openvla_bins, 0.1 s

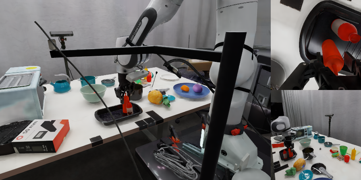R -54 59 949, 1 93 38, -65 29 -70, 50. Camera 485, 0 -93 -38

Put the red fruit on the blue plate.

122 113 127 128 127 128 196
